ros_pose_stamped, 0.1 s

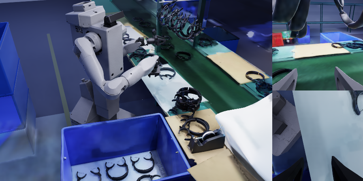R 393 144 113, -28 33 -90, 76 64 0, 43. L 296 495 287, 78 63 6, 63 -78 0, 57. Camera 1239 -1330 1128, -47 68 -56, 83 56 0
right_pose: {position: {x: 0.3935, y: 0.1437, z: 0.1128}, orientation: {x: -0.411, y: -0.884, z: -0.093, w: 0.201}}
right_gripper: {position: 0.0426}
left_pose: {position: {x: 0.2964, y: 0.4945, z: 0.2874}, orientation: {x: -0.645, y: -0.227, z: -0.688, w: 0.243}}
left_gripper: {position: 0.0566}

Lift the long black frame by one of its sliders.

right_pose: {position: {x: 0.3696, y: 0.2377, z: 0.1135}, orientation: {x: -0.388, y: -0.895, z: -0.088, w: 0.203}}
right_gripper: {position: 0.0427}
left_pose: {position: {x: 0.2962, y: 0.4947, z: 0.2873}, orientation: {x: -0.645, y: -0.227, z: -0.688, w: 0.243}}
left_gripper: {position: 0.0575}
